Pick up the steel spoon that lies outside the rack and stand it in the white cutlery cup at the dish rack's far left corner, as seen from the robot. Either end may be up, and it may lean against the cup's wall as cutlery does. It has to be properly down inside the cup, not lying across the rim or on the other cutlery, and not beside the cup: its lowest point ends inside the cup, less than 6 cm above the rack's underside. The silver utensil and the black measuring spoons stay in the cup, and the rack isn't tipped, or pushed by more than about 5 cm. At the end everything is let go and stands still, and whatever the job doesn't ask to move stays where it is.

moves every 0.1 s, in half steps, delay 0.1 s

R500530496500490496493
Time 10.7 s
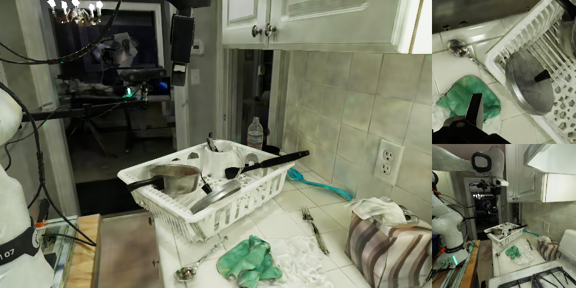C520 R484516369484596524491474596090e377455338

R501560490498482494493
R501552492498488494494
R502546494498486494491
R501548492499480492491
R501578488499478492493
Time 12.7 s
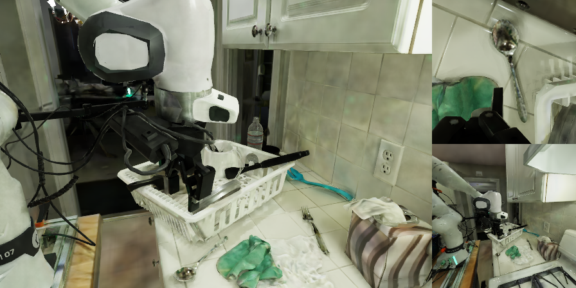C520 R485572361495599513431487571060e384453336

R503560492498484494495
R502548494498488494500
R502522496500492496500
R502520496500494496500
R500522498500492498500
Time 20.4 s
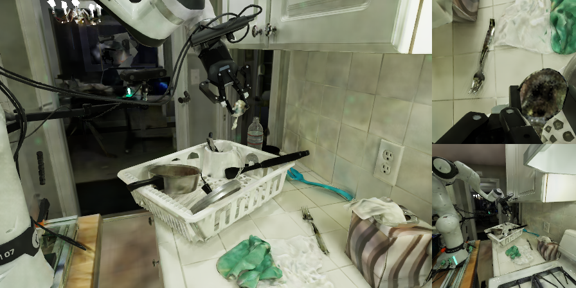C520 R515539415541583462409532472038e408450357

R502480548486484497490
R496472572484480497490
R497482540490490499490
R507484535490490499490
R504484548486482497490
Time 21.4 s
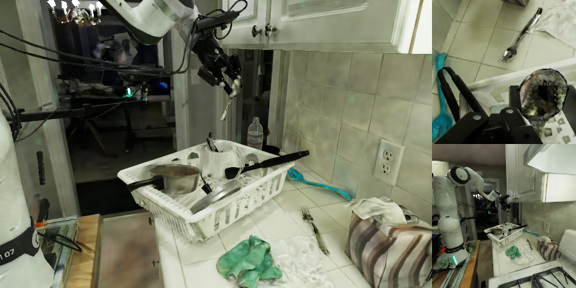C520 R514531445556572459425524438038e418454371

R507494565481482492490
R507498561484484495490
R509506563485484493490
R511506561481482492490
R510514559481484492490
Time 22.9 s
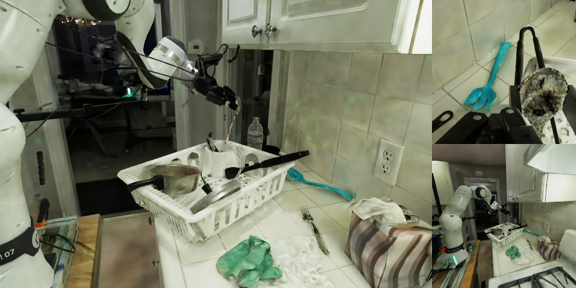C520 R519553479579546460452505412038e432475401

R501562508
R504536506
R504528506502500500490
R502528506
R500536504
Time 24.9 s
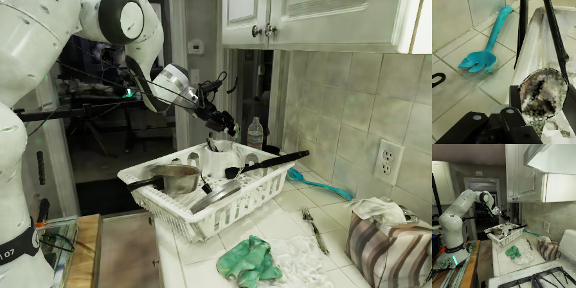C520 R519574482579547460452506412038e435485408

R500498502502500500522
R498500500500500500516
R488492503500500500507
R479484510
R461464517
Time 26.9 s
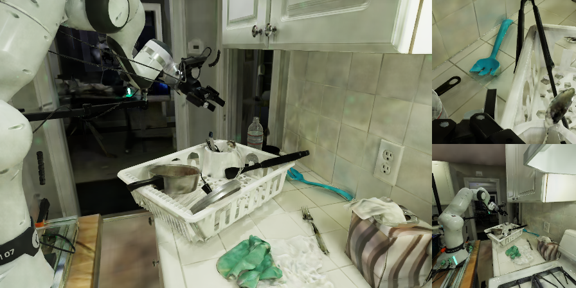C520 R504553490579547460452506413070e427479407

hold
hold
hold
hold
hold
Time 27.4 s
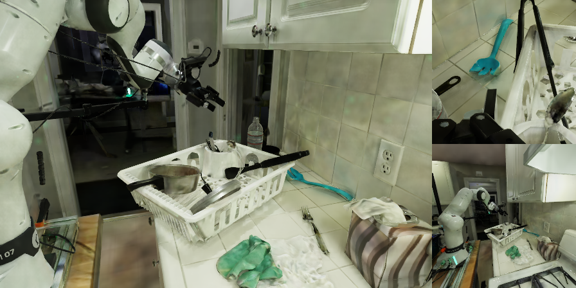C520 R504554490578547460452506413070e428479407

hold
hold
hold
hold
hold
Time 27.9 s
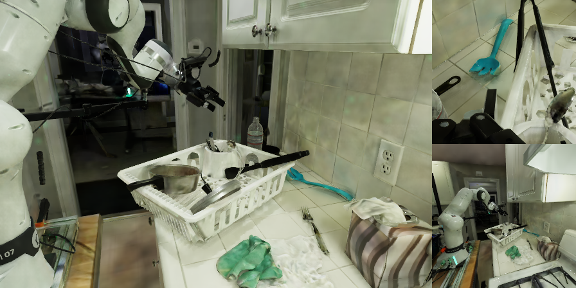C520 R504554490578547460452506413070e428479407

done
